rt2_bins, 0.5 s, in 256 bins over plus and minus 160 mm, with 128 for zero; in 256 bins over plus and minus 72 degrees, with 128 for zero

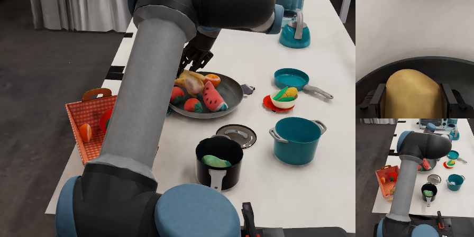R 795 170 63, -6 39 -92, 67 -66 -33, 38. Camera -405 -55 737, 80 17 -57, 20 -98 0

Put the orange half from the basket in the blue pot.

0 128 127 128 128 128 128 80
